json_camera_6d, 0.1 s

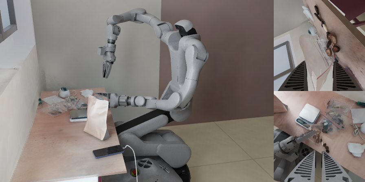R -229 -110 2084, -18 97 18, -66 -26 71, 19. L -286 67 2033, -95 -1 30, -5 99 -11, 87. Base. Camera 834, 0 -94 -34
{"right": {"position": [-0.229, -0.110, 2.084], "rotation": [-0.728, -0.011, -0.685, -0.660, -0.257, 0.705], "gripper": 0.019}, "left": {"position": [-0.286, 0.067, 2.033], "rotation": [0.296, 0.119, 0.948, -0.049, 0.993, -0.109], "gripper": 0.087}, "base": [0.000, 0.000, 0.000]}

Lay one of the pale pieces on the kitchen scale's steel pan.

{"right": {"position": [-0.229, -0.110, 2.084], "rotation": [-0.728, -0.009, -0.685, -0.660, -0.257, 0.706], "gripper": 0.020}, "left": {"position": [-0.281, 0.068, 2.024], "rotation": [0.286, 0.158, 0.945, -0.072, 0.987, -0.143], "gripper": 0.083}, "base": [0.000, 0.000, 0.000]}
